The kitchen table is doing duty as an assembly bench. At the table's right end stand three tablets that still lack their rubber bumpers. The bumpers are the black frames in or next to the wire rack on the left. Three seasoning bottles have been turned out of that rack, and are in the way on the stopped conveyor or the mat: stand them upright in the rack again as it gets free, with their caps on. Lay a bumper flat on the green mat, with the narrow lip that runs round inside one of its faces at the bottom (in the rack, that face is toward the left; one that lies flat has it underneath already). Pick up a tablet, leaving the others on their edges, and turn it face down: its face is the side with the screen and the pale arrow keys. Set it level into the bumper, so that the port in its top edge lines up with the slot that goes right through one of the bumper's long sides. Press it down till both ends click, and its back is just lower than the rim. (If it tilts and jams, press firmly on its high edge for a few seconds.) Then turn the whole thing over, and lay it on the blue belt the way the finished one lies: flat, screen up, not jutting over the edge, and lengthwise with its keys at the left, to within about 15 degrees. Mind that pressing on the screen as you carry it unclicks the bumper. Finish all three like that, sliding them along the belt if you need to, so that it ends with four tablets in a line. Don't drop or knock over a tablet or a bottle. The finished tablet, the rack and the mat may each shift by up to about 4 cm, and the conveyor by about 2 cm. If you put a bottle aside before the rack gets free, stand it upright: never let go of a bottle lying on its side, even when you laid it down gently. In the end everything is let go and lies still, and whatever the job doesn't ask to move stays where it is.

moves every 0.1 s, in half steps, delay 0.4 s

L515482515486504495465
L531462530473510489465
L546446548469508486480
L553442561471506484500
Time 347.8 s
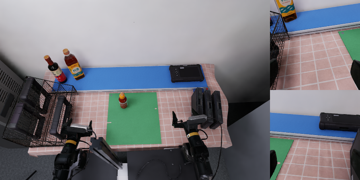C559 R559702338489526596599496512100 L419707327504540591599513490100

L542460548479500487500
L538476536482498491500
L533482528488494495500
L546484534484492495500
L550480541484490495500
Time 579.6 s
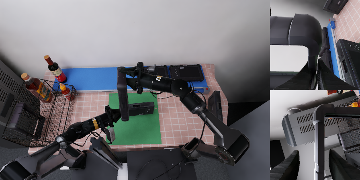C559 R480630345406511532502596471039 L481680329586515549500596470005

L502494498
R525498489 L502494498
R551496481 L502496498
R570498472 L502496498
R572502464 L502496498
R556528471509490486516 L477512515501488510495
R541550478519484475516 L454528530501474520496
R531568484528480467508 L434540539499462528496
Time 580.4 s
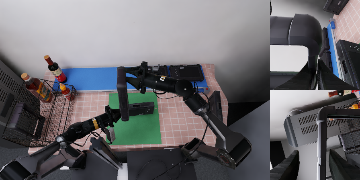C559 R485628345407510534500596472039 L481680329586515548500595470005

R527572483530478466500 L424548542496458532495
R515550485521482475500 L442538529497470522495
R511550485521480477500 L439536527497470522495
R511558489523478473500 L430536528497466524495
R508554492517482477500 L443530523497472522495
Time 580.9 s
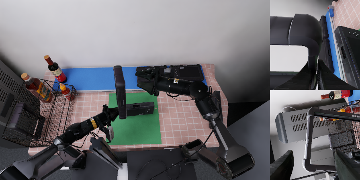C559 R497634342407519531514598483055 L475682333578522559496595470005

R506560496517482475500 L435532523495470524495
R504568498517480473500 L427532522495468526495
R504560498515482477500 L439524517495476522496
R502564500515480475500 L433522519495474524496
R502568500519478473500 L423520522495470526495
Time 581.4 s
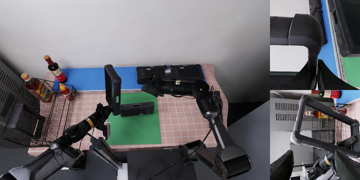C559 R500642340407528524529596501055 L464688339560533573489594466005

R502560498515480477500 L435512519495476522495
R500562498515478477500 L427508518495474524495
R500566496517476475500 L419508518493472526496
R500558496513480479500 L431506512495476522495
R500560494515478477500 L427506508493476524495
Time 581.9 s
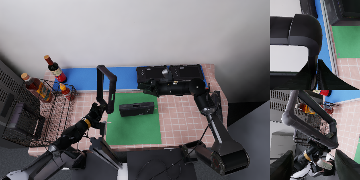C559 R501652342410540519543588519055 L451694343540544580482590460005

R500564494517474475500 L419504508491474526495
R500556492515476479500 L431502508493478524496
R502558494515474479500 L428502504491476524495
R502560492515472477500 L420500504491472526495
R502554492513476479500 L430498502493478524496
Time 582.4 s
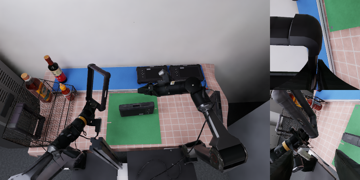C559 R502661343415550515552578535055 L438696346518553583477584452005

R502556492513472477500 L454498502495486516495
R502562494517468473500 L478498501497494510496
R500564496520464471500 L490500499498498506496
R500562496522460471500 L492500500
R498556498522460471500 L492500500
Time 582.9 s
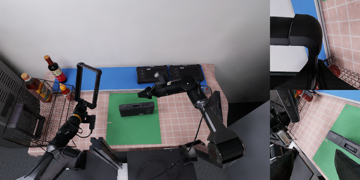C559 R503670345421560511556564552055 L424695347497557582475579444005

R498556498522458471500 L494500500
R496552500520458471500 L494500500
R496552500520458471500
R494550502517458473500
R494548502517458473500
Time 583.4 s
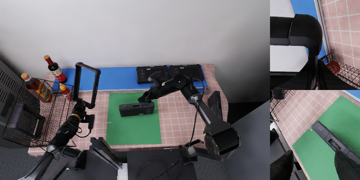C559 R503681346431573504552545573055 L423695347494557582474578443005

R494548502517456473500
R494546502517456473500
R492546502517456473500
R492546502518458471500
R492544502517460473500
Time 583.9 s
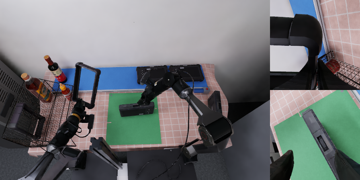C559 R502690349446584499536524590055 L422695347493558581473577443005

R494540502513464477500
R496534500511470481500
R498524496505480486500
R498520496505484488500
R496518498505484488500
